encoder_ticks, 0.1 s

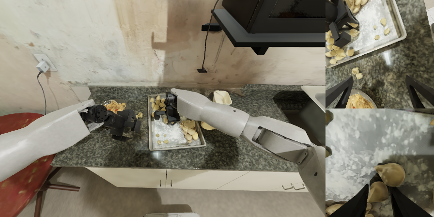R joints -57 -22 76 75 24 -41 80, 610 7 20, 0 0 -100, 98 18 0, 37. L joints 50 72 -67 -120 3 20 52, 486 206 158, 24 -41 -88, -90 25 -36, 88. Torso joints -81. Base. Head 0 50. Camera 163 62 691, 64 0 -77, -1 -100 -1
1401,1802,2917,2905,2317,1579,2962,37,2613,2862,1281,684,2084,2278,2638,88,-81,0,0,2048,2048,2618

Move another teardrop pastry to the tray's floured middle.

1384,1796,2921,2925,2317,1575,2988,44,2613,2862,1281,684,2084,2278,2638,90,-81,0,0,2048,2048,2618
